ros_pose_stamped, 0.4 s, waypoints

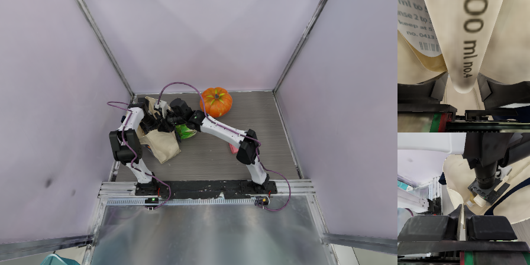R 258 234 259, 9 91 -39, 96 -19 -21, 7. L 330 288 101, 14 -14 -98, 54 -82 20, 79. Camera -170 16 951, 50 2 -87, -1 -100 -3
right_pose: {position: {x: 0.2584, y: 0.2342, z: 0.2586}, orientation: {x: -0.679, y: -0.486, z: -0.364, w: 0.413}}
right_gripper: {position: 0.0067}
left_pose: {position: {x: 0.3304, y: 0.2883, z: 0.1006}, orientation: {x: 0.952, y: 0.290, z: 0.046, w: 0.089}}
left_gripper: {position: 0.0791}

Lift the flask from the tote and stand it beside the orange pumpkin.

right_gripper: {position: 0.0000}
left_pose: {position: {x: 0.3314, y: 0.2891, z: 0.1006}, orientation: {x: 0.952, y: 0.290, z: 0.046, w: 0.089}}
left_gripper: {position: 0.0692}
